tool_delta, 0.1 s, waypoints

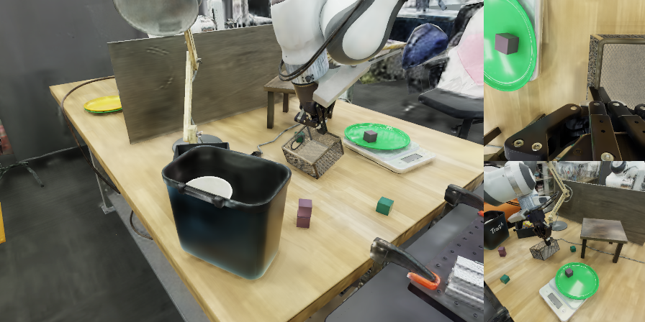R 195 327 732, 33 91 26, -74 42 -53, 2. Camera 428, -1 50 87, 100 2 0

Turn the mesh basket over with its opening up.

R508502532465502500498
